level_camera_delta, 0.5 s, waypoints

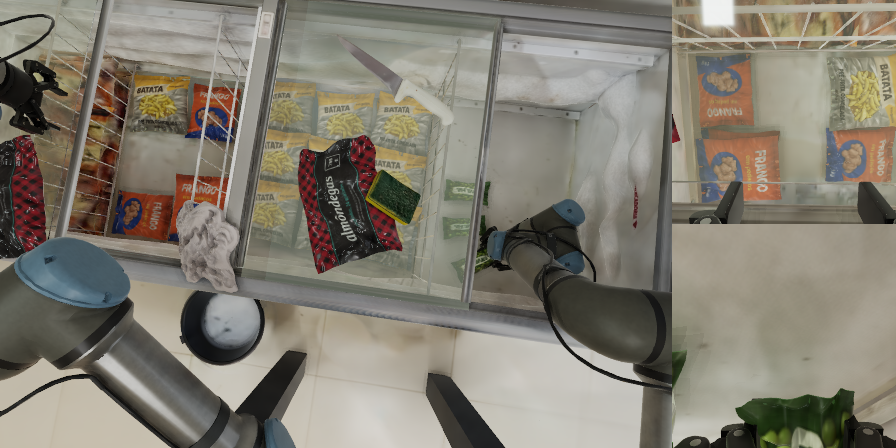R 384 1295 15, -48 79 -38, 45 -15 -88, 49. L -681 842 344, 0 100 -1, 14 1 99, 77. Camera 1343, -6 99 10, 100 6 0

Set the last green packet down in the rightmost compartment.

R500517502500500500460 L502523500500500500499
